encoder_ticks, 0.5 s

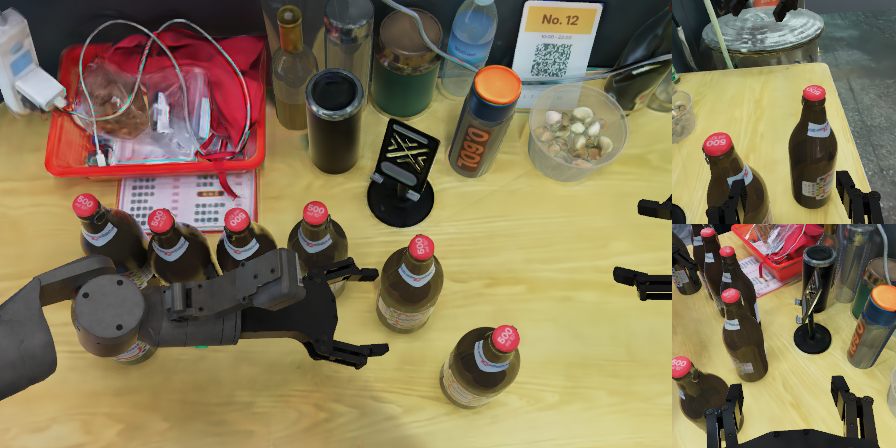R joints -31 52 30 -107 34 15 65, 358 -288 296, 47 77 -43, 85 -52 0, 72. L joints -75 53 114 -106 -61 -15 -25, 326 -27 239, 3 -96 -29, -100 -3 -1, 71. Camera 130 26 923, 40 -3 -92, -8 -100 0
1693,2639,2392,829,2434,2218,2787,72,1190,2647,3347,843,1353,1875,1768,71

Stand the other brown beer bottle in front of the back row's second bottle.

1693,2639,2392,829,2434,2218,2787,72,1300,2519,3308,865,1403,1874,1879,72
